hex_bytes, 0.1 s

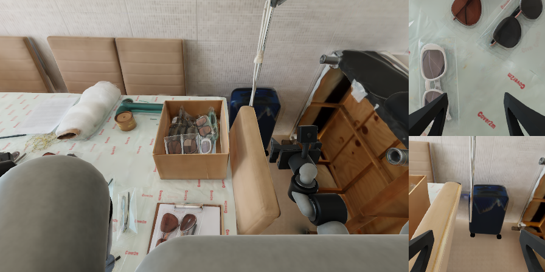R 257 457 422, -1 18 98, 100 -4 1, 89. L -540 571 311, -32 85 43, 82 2 57, 58. Base. Camera 683, 0 72 70, 100 0 0

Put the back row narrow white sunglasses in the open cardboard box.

8008008008008008000297DE73480F7F97F57F8570800800803
